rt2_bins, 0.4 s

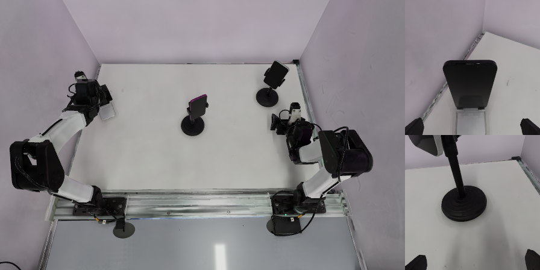R 377 -387 76, 93 6 -35, 3 -99 -10, 95. L 440 449 179, 75 37 -55, 43 -90 -1, 95. Camera -150 -24 948, 45 1 -89, -1 -100 -1

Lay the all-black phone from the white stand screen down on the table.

0 128 128 128 128 128 128 0 130 129 126 129 129 129 0
